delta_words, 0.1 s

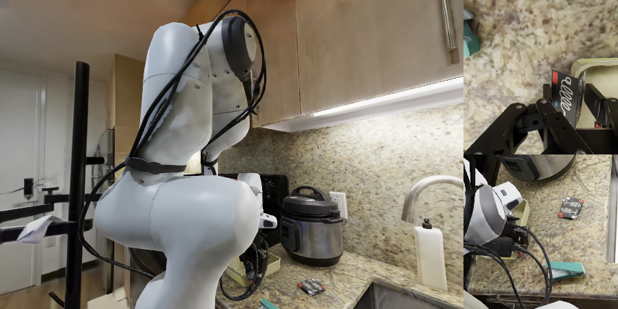R 58 372 647, 1 100 0, -57 0 82, 38. Camera 404, 0 -6 100, 100 4 0

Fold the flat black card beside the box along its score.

R left 1 down 7 away 3 tipleft 1 open 1
